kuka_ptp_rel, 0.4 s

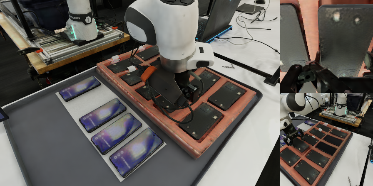R joints -45 54 41 -88 -20 130 -84, 695 -88 72, 4 29 -96, -99 15 0, 75. Camera 858 -480 466, -47 54 -69, 74 67 2

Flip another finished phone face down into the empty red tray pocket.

PTP_REL {A1 0.80, A2 0.87, A3 -0.48, A4 0.27, A5 -0.30, A6 0.78, A7 0.34}
GRIP(44.4)
